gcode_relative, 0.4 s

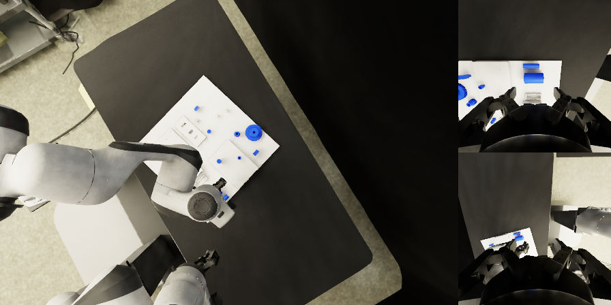R 337 -241 315, 1 1 -100, -100 0 -1, 85. L 444 -115 86, -1 1 -100, -97 -25 1, 85. Camera 546 -74 1176, 3 4 -100, 85 -52 0

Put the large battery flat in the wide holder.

T2 G91 G1 X1.9 Y-6.4 Z-13.1
